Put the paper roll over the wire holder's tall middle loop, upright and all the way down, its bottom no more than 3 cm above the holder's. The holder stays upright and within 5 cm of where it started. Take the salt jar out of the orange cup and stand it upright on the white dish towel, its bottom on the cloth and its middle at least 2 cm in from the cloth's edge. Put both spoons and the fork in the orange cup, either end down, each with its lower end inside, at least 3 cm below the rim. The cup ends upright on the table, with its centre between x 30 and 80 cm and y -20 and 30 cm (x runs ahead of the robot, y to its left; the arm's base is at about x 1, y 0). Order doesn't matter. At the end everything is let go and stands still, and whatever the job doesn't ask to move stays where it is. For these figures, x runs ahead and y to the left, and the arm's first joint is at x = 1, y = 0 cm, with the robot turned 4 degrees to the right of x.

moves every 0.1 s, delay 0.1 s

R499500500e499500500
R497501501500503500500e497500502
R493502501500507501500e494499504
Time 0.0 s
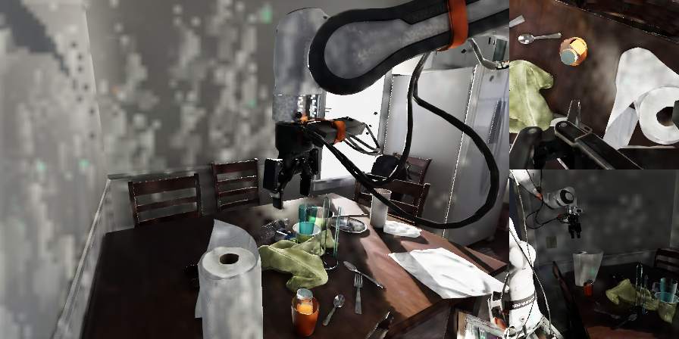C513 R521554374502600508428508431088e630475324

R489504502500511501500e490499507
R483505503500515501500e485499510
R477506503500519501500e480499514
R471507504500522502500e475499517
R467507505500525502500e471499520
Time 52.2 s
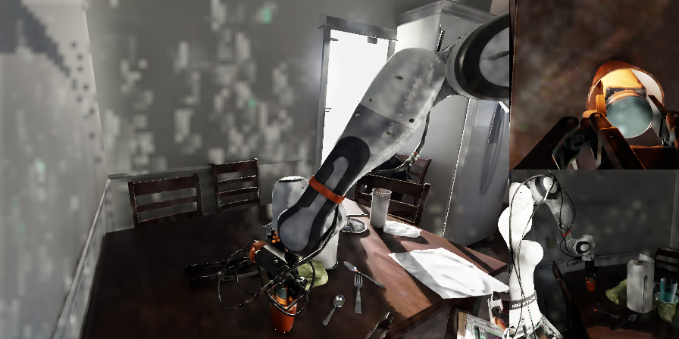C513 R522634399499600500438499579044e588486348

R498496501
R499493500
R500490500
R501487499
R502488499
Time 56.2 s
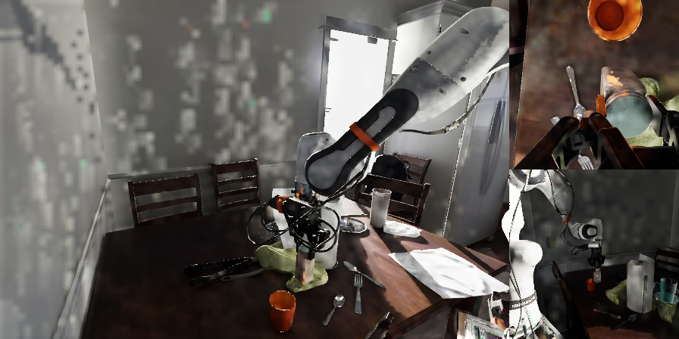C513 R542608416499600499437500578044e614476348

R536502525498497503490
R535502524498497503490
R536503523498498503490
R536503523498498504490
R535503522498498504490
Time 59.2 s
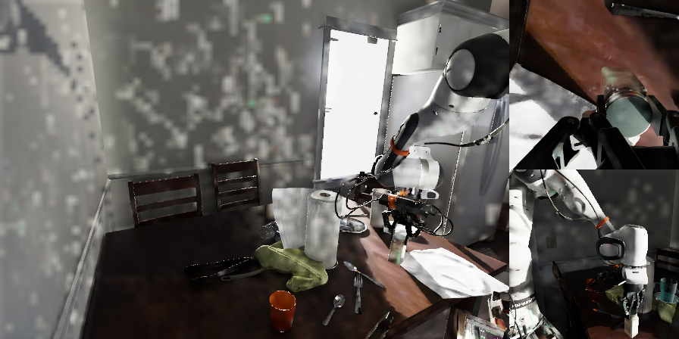C513 R638621458498600500431499572044e617483369

R543504525499496500490
R541504525499495501490
R542504526499495501490
R543503526499495501490
R542503526499495501490
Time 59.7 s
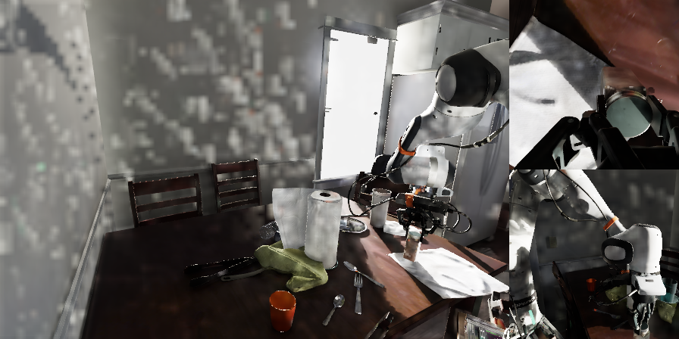C513 R656620464500600500428500570044e618486375

R542505526499495501490
R542508526499494501490
R537509524499494501490
R529518521499495501490
R520524519499496502490
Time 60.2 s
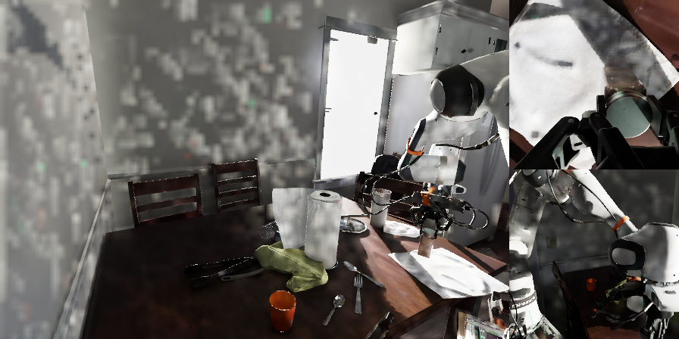C513 R672621469502600501425501566044e621491383

R512525516499497502490
R506526515499497502490
R503524514
R502520514
R502517513
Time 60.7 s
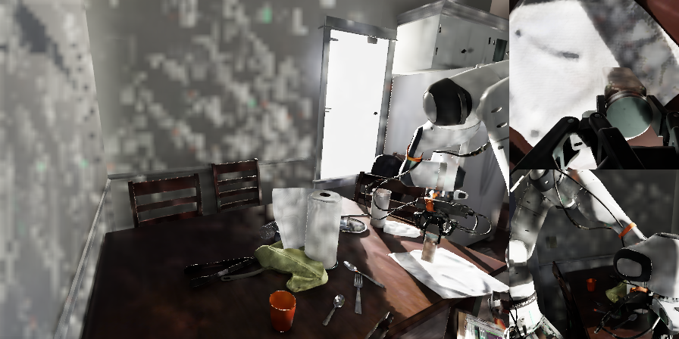C513 R674628470501600499424502565044e622494388

R502516513
R502514512
R502514512
R502515512
R502515512
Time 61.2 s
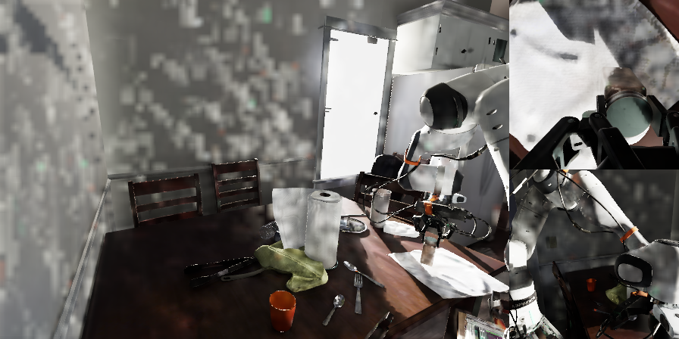C513 R674631470501600499424502564044e622496390

R502513511
R502510511
R502508511
R501507512
R501507512
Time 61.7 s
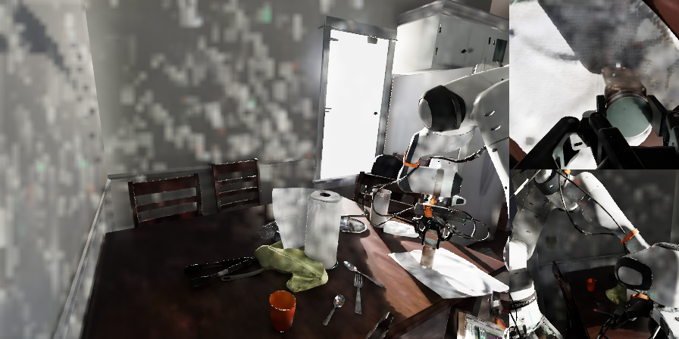C513 R674632471501600499423501564044e622497391

R502506510
R502505506
R501503503
hold
R498500499
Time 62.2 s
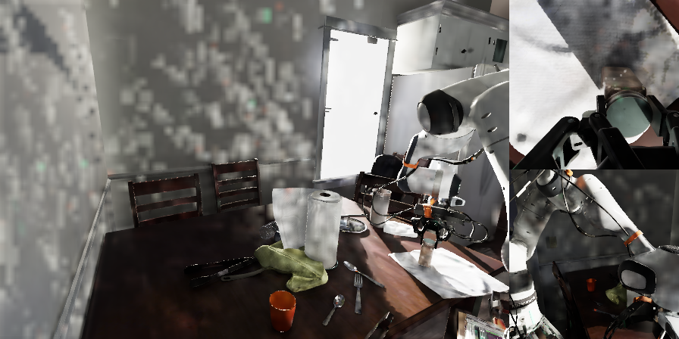C513 R675634473500600500423500564044e623499393

R498500498
R498500498
R498500498
R498500498
R498500498
R498500498
R498500498
R498500498
R498500498500501501522
R498499498500501501522
R499499498500500500522
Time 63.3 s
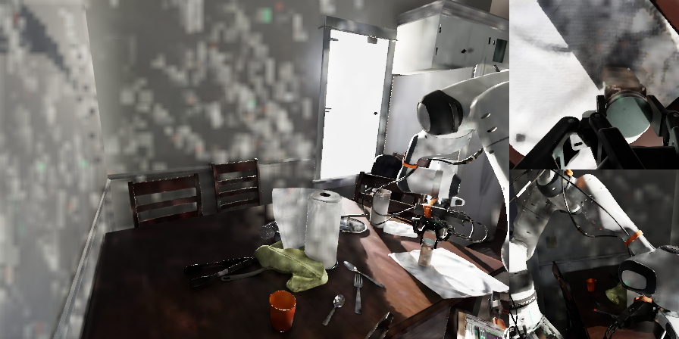C513 R675634473500600500423500564054e623499393

R500499499500500500516
R500484499500500500508
R500469498
R490462493500499500500
R481458486500498499500
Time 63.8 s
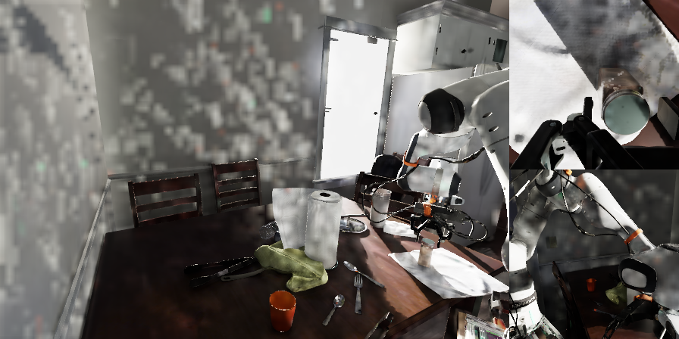C513 R674630474498600500422498563066e623497391

R469471478499498499472
R461485470499497499472
R458497465499497498475
R460502464499497497484
R462503466500497497493
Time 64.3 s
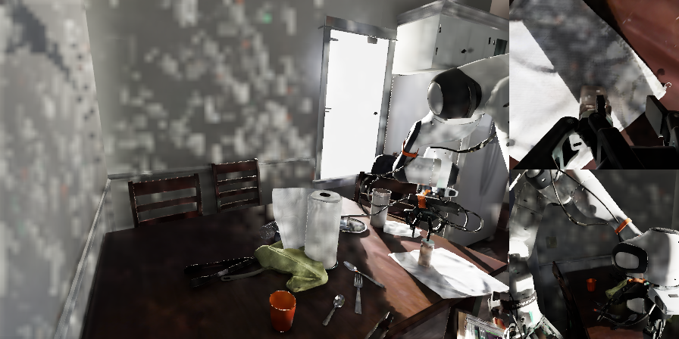C513 R660624468497600499419498559037e621490382

R463502468501497497500
R464501469502497497500
R464501469502497498500
R463501469502497498500
R462501470502497498500
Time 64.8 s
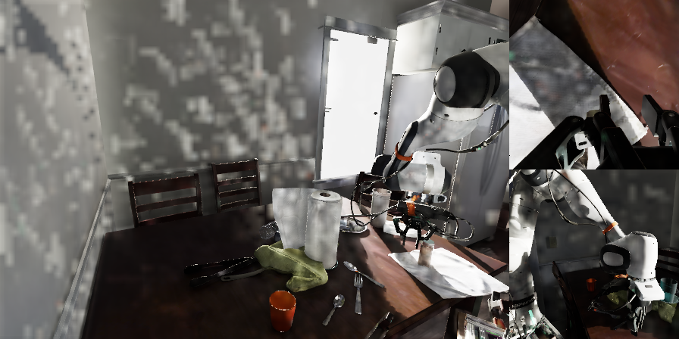C513 R645627458498600498417499555038e618485374

R461501471502497498500
R460501472502497499500
R460502472502496499500
R460502473503496499500
R460502473503496499500
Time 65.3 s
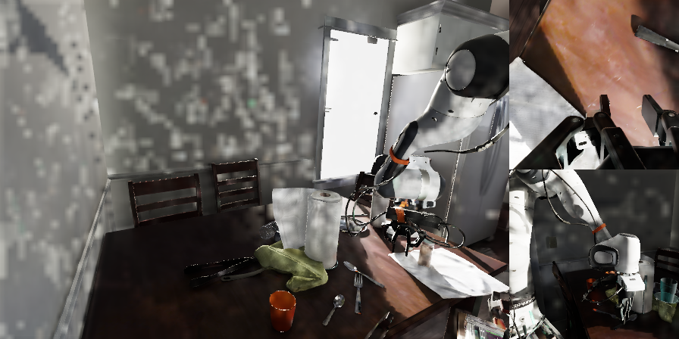C513 R628629448499600498413500550038e617482367

R460502473503496499500
R460502473503497499500
R460502473503497499500
R460502473502497499500
R459503473502496500500
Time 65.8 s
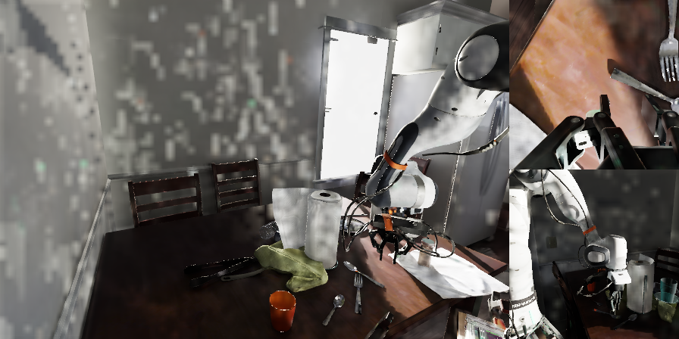C513 R614631440499600498411500546038e616480363

R459503474503496500500
R460503474503496500500
R460504474503496499500
R462504475503497499500
R473502482503498500500
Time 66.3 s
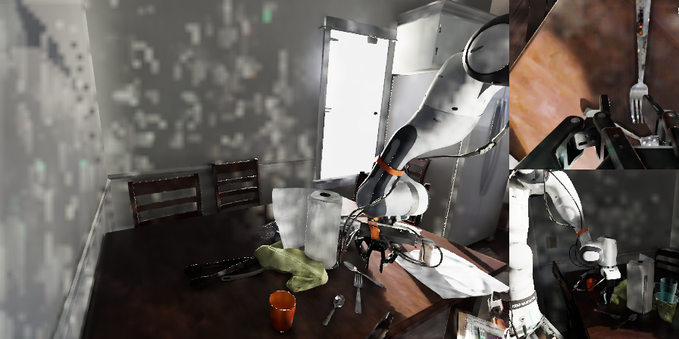C513 R597633430499600498409500541038e614479360

R478505485502498500500
R483507487
R483509488
R484510489502500500500
R488513492
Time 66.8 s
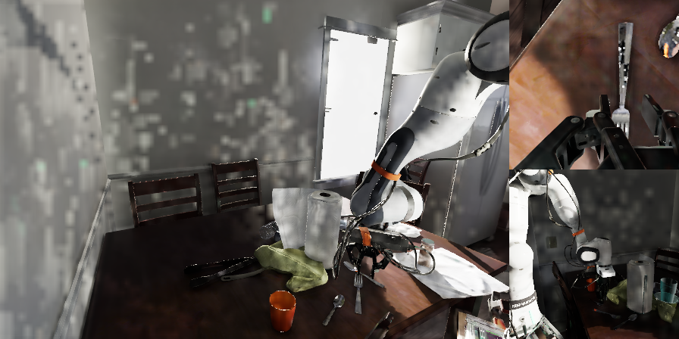C513 R590635425499600498408500538038e612480359

R493515495
R497516498
R499516499
R500515500
R500515501502498499500
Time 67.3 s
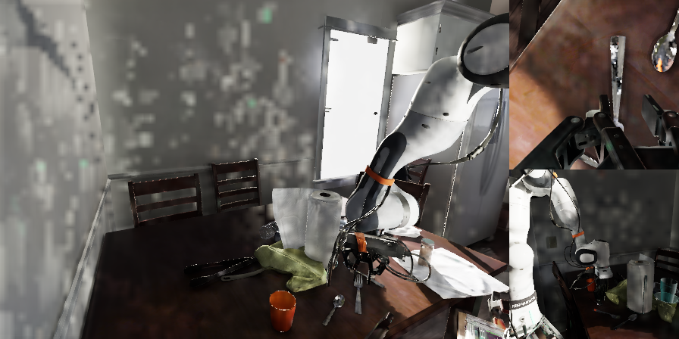C513 R588638424499600498408500539038e609481360

R501512502502498499500
R502509503
R503507504
R502505505
R502504505
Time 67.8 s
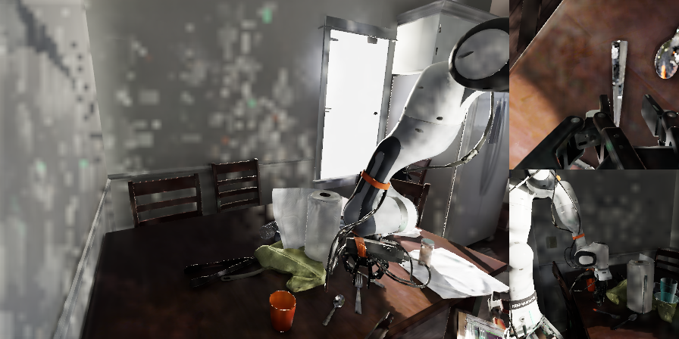C513 R588640423499600499408500538038e607482362

R502504504
R501503503
R500502502
hold
hold
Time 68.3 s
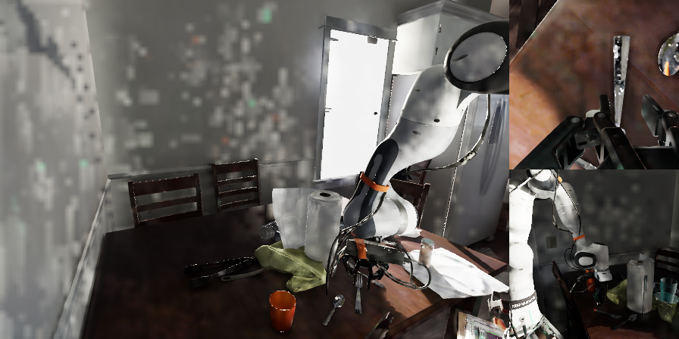C513 R588642424500600500407500538038e606482363

hold
hold
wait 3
R500511499
R500522500
R500531501
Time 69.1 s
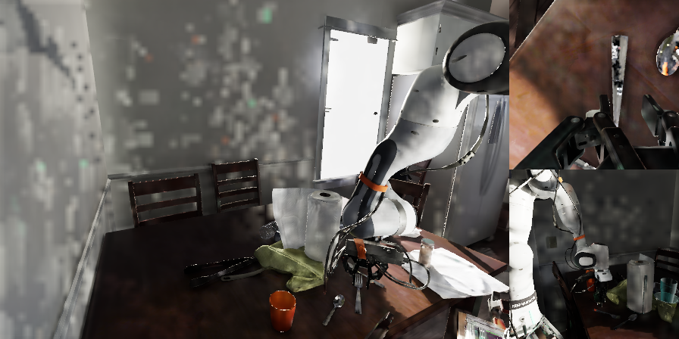C513 R588643424499600500408499538038e604484365

R500537502
R501534503
R500528504
R500521504
R500515504
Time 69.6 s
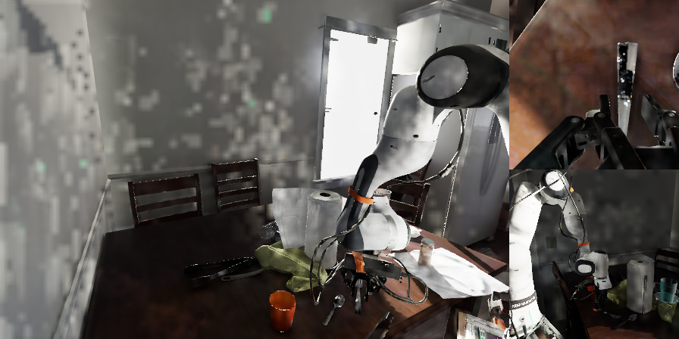C513 R588654423500600499407500538038e600489373

R500510504
R500507504
R500505503501500500462
R500505503501500500462
R500506502501500499465
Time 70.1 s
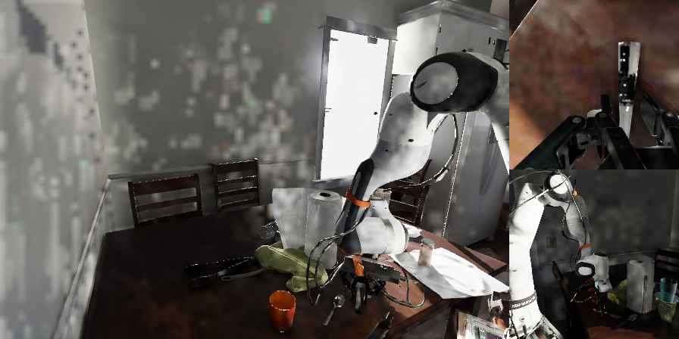C513 R588655424499600499408499538026e599491376

R499503501501499499473e497503502
R500500500500500500483
R500500500500500500486
R500500500500500500486
R500500500500500500486
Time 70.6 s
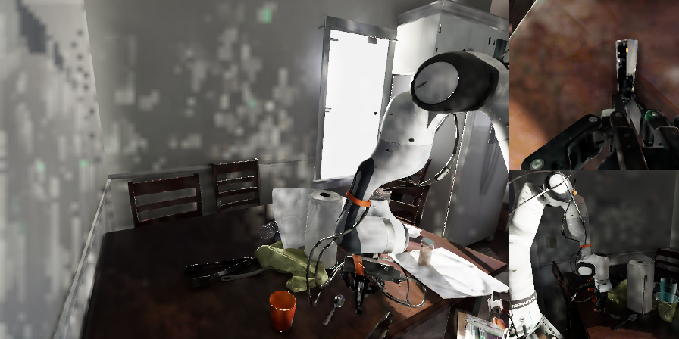C513 R588655424499600499408499539014e600491375

R500493500
R500486500
R500473500
R500461499
R499455497
R498453492
